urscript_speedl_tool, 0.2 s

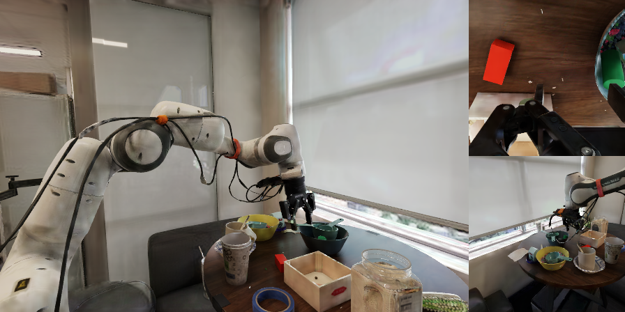R 222 288 757, 14 99 -9, 86 -8 50, 70. Camera 402, 0 6 100, 100 2 0

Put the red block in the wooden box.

speedl(in_tool([-0.033, -0.130, 0.024, 0.17, 0.13, 0.59]), a=5)
rq_move(56)
